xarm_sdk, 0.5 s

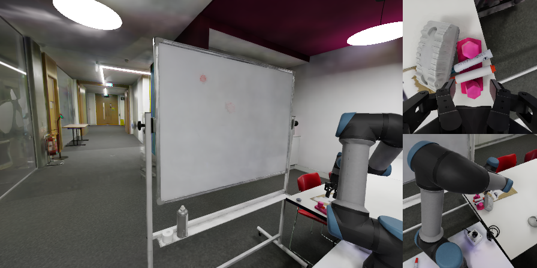R 355 -410 127, 9 16 -98, 33 93 18, 51. Camera -96 881 654, 86 -49 -13, -49 -87 3
arm.set_servo_cartesian([355.2, -409.5, 127.0, 169.8, 1.8, 160.1])
arm.set_gripper_position(514)

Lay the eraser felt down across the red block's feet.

arm.set_servo_cartesian([345.5, -422.8, 126.6, 158.7, 2.5, 154.4])
arm.set_gripper_position(813)
